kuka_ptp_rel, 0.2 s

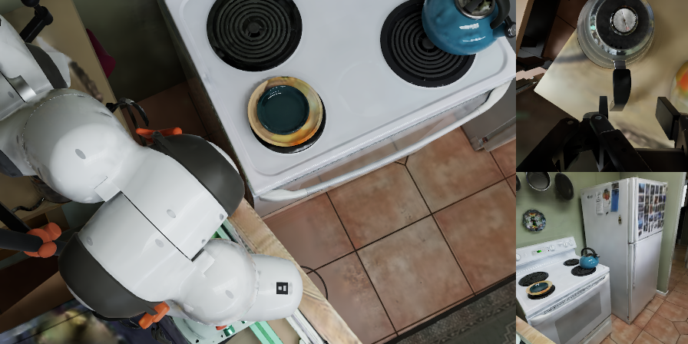R joints 49 1 48 -132 7 131 71, -82 500 193, -14 -5 -99, -35 94 0, 50. Camera 58 -16 1229, 12 15 -98, 77 -64 0

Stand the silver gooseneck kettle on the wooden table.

PTP_REL {A1 -0.44, A2 -0.02, A3 0.41, A4 0.01, A5 0.14, A6 -0.03, A7 -0.26}
GRIP(49.8)
